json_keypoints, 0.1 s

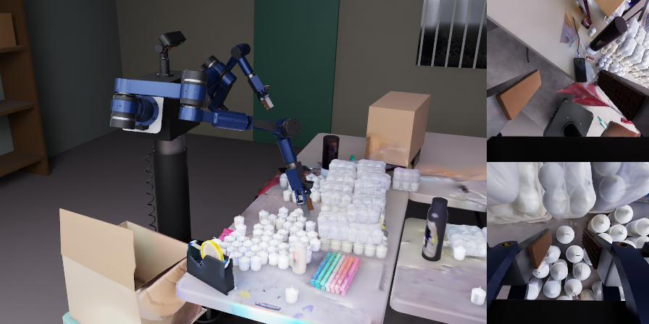R 634 -202 90, 37 0 -93, -1 -100 0, 44. L 273 485 298, 55 0 -83, 47 -83 31, 75. Camera 932 -1742 847, -32 88 -34, 94 34 0
{"right": {"points": [589.4, -201.8, 202.0, 634.1, -170.3, 90.5, 633.5, -234.3, 90.5]}, "left": {"points": [206.7, 484.9, 398.0, 295.4, 445.5, 313.0, 250.7, 524.0, 283.2]}}

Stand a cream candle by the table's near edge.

{"right": {"points": [591.4, -199.8, 187.9, 635.8, -167.4, 76.3, 635.6, -233.3, 76.5]}}
